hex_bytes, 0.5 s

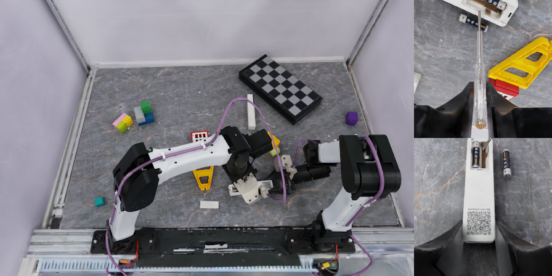R 176 937 344, -93 37 -9, -10 0 99, 36. L 52 851 377, 8 99 8, -86 11 -49, 13. Camera 955, -3 87 49, 100 3 0

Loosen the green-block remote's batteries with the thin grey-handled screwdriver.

800800800800800800E437FD8077FD800800800FFF
